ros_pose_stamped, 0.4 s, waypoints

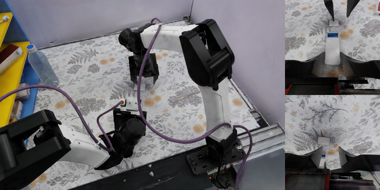R 365 -170 44, 22 -15 -96, -21 -97 11, 59. L 227 -72 24, 85 -38 -36, -41 -91 1, 54. Camera -137 3 702, 55 -17 -82, -31 -95 0
right_pose: {position: {x: 0.3647, y: -0.1699, z: 0.0441}, orientation: {x: 0.986, y: -0.100, z: 0.117, w: 0.066}}
right_gripper: {position: 0.0592}
left_pose: {position: {x: 0.2271, y: -0.0716, z: 0.0237}, orientation: {x: 0.805, y: -0.171, z: 0.555, w: 0.121}}
left_gripper: {position: 0.0544}

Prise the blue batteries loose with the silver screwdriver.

right_pose: {position: {x: 0.3510, y: -0.1863, z: 0.0623}, orientation: {x: 0.989, y: 0.098, z: 0.095, w: 0.059}}
right_gripper: {position: 0.0364}
left_pose: {position: {x: 0.2272, y: -0.0716, z: 0.0238}, orientation: {x: 0.805, y: -0.170, z: 0.555, w: 0.121}}
left_gripper: {position: 0.0396}
